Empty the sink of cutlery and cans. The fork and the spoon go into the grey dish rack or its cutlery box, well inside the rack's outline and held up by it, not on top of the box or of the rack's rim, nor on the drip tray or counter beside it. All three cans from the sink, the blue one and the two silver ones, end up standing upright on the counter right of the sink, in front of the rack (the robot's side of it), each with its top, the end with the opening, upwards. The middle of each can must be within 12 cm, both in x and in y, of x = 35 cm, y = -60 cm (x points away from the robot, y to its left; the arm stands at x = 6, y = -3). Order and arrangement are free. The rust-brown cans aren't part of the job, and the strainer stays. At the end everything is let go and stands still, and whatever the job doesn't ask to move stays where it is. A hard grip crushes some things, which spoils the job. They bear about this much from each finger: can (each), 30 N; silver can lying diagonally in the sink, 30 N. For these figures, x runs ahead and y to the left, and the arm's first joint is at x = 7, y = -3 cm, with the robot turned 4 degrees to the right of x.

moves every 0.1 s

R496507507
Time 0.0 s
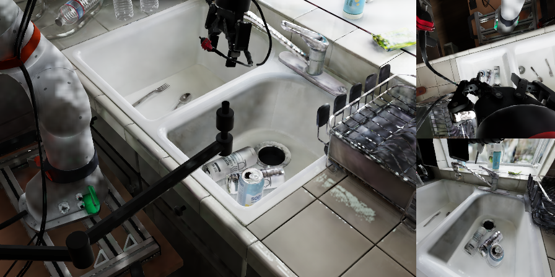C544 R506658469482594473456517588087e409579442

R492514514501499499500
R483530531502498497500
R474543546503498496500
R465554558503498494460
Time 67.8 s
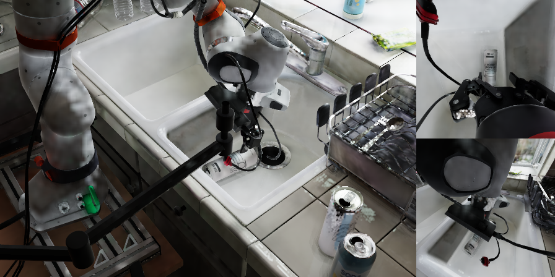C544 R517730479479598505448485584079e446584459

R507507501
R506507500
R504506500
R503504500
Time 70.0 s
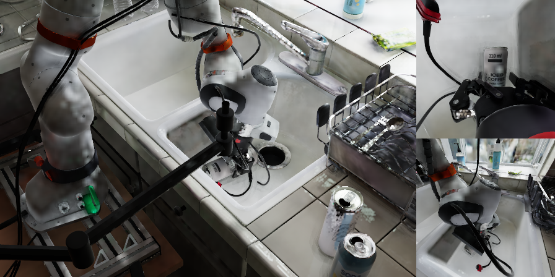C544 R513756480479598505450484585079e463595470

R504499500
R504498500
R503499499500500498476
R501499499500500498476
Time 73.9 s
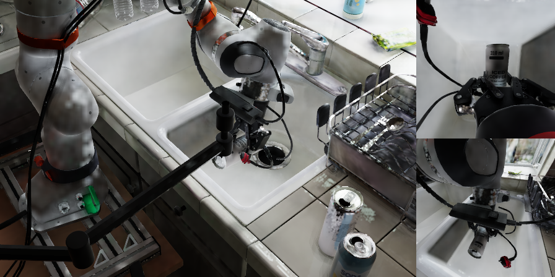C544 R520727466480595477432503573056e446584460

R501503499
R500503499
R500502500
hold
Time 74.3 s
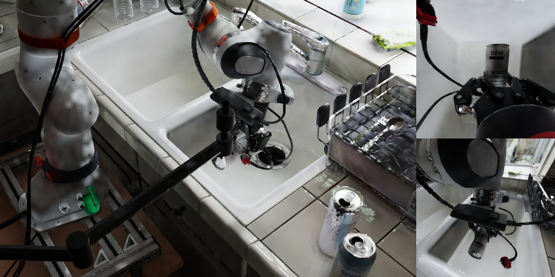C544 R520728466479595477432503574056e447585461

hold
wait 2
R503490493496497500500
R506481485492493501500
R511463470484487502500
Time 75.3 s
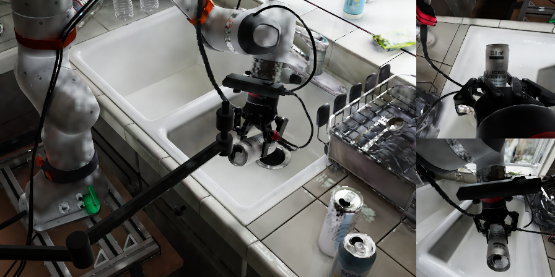C544 R528708448487580442416521549056e444583459

R517431446473476505500
R517439444471476508500
R517446442468476509500
R516457439465477511500
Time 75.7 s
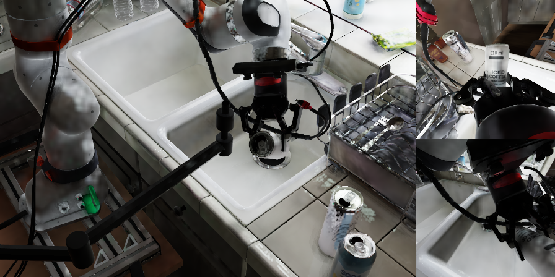C544 R535688429500555417406529519056e441582457

R515467438463478513500
R513479436462480514500
R513487434460481515500
R512496437462484515500
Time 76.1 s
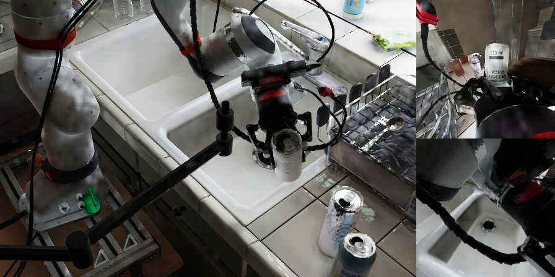C544 R542678409516517403403520487056e445584459

R511502441464486514500
R507515454472489511500
R505526465478491509500
R501531479486495506500
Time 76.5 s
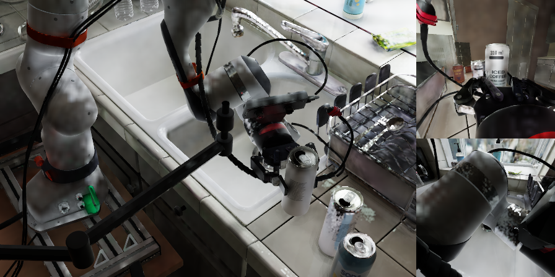C544 R545680395528491404404504472056e456589464

R498530488492497504500
R497524494496499503500
R498518496
R499511497
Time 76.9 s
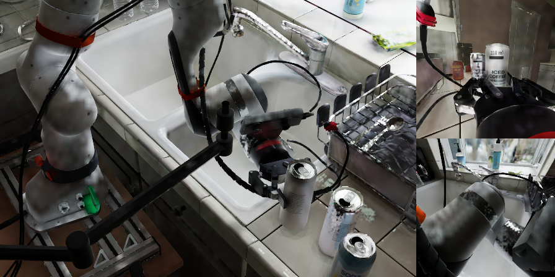C544 R545686394530485406405500469056e462594468

R498508498
R497506498
R496506498
R496506498
R496506497
R496506497
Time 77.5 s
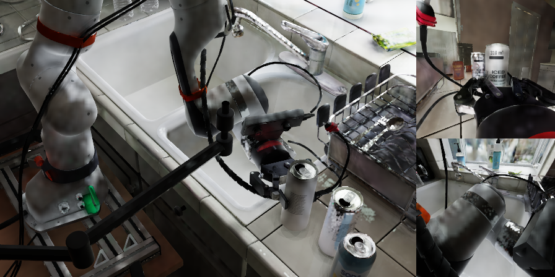C544 R546687394530485406405500469056e463595468

R496506498
R496505498
R497503499
R498502500
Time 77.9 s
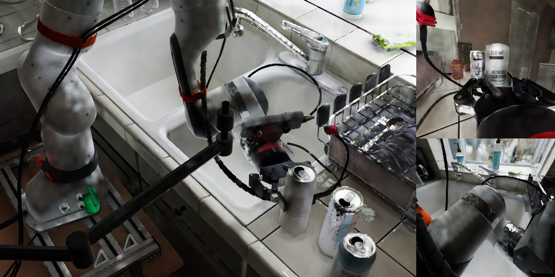C544 R545688393530486406405500470056e464595468

R498501500
R498501501
R498503500
R498506500
R498506500
R498505500
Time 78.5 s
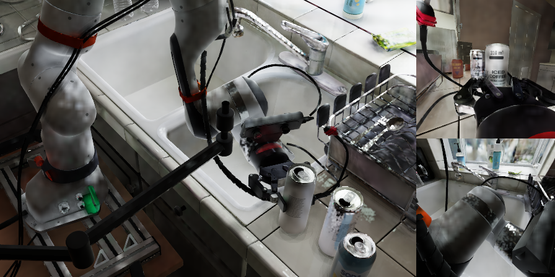C544 R545688393530486406405499470056e464595468

R498503500
R499503499
R499502499501500499523
R500501500501500499523
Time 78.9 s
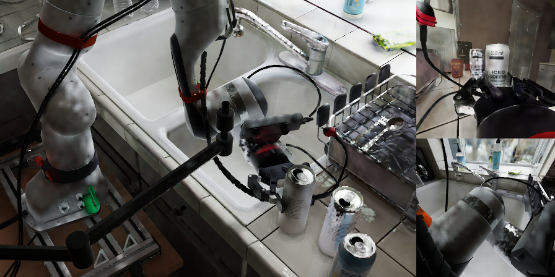C544 R545689393530486406405499470063e464596468

R500500500500500499520
R500500500500500500511
hold
hold
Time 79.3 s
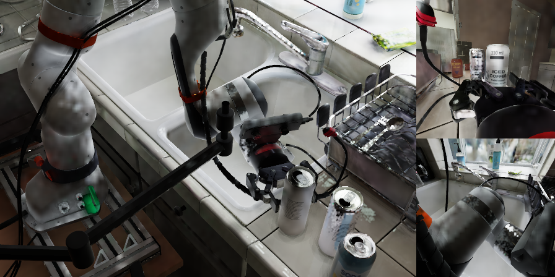C544 R545689393530487405405500470079e464595468

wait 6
R498493508
R495486516
R490469530
R486452542
R483439545
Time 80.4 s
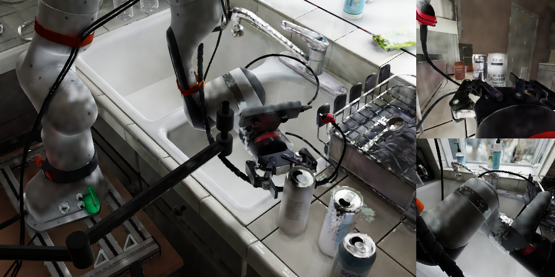C544 R544683401530485406405500470079e459592468

R481432543
R481437532
R481445524
R483460515
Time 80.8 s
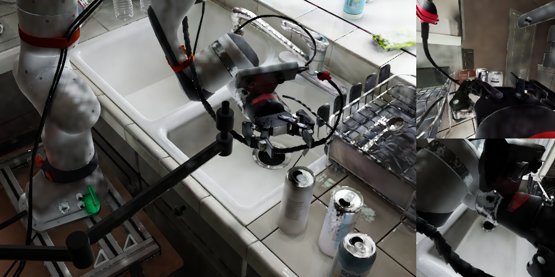C544 R542667411530486406405501470079e447585462

R485471511
R488482507
R490489505
R492492504
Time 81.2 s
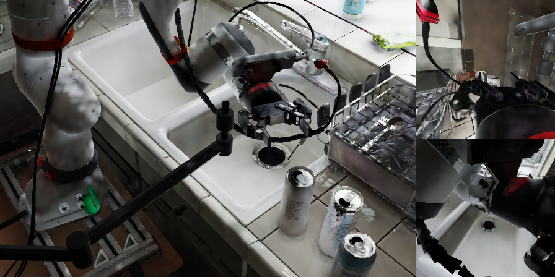C544 R540662412530487405405501470079e442583458

R493493503
R495494503
R497496502
R498497501
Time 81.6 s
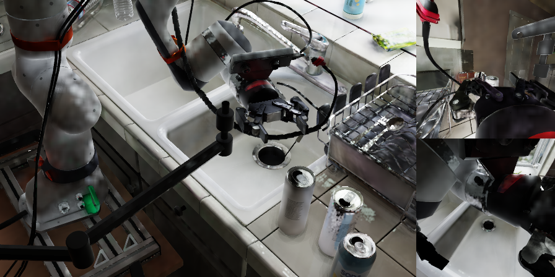C544 R539661413530486406405500470079e440582458

hold
hold
hold
hold
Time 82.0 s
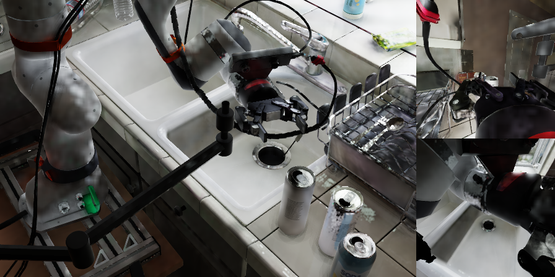C544 R538660413530487405405500470079e440582457

hold
hold
hold
hold
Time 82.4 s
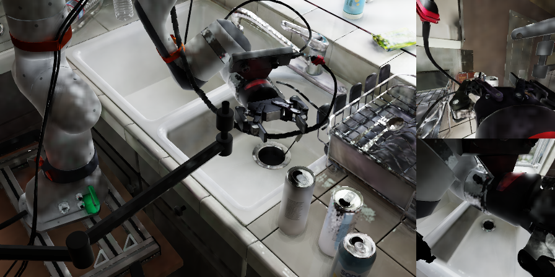C544 R538660413530487405405500470079e440582457

hold
hold
hold
hold
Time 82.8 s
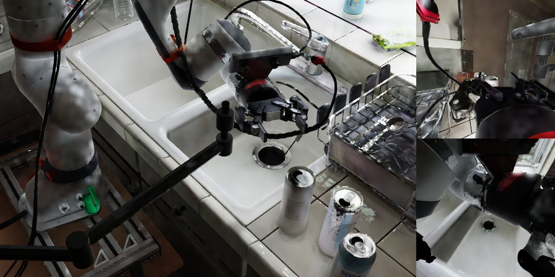C544 R538660413530487405405500470079e440582457

hold
hold
hold
hold
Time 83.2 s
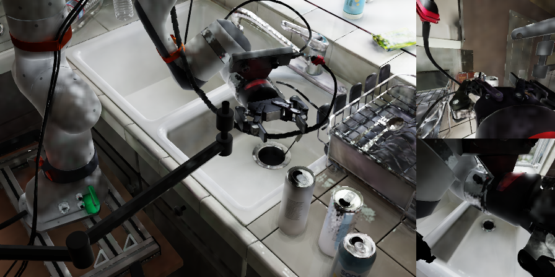C544 R538660413530487405405500470079e440582457

done
